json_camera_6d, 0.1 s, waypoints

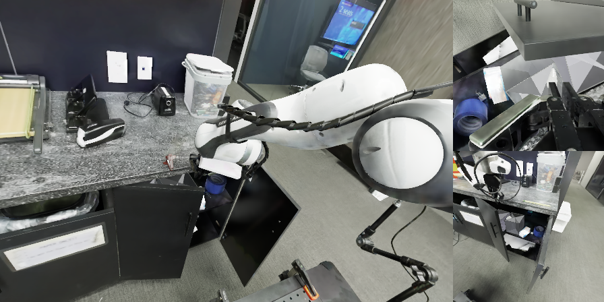R -105 88 820, -48 62 62, -87 -30 -38, 12. Camera 566, 24 -78 -58
{"arm": {"position": [-0.105, 0.088, 0.820], "rotation": [0.048, 0.723, -0.689, -0.873, -0.304, -0.381], "gripper": 0.012}}

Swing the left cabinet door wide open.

{"arm": {"position": [-0.117, 0.117, 0.844], "rotation": [0.048, 0.726, -0.686, -0.874, -0.301, -0.380], "gripper": 0.012}}
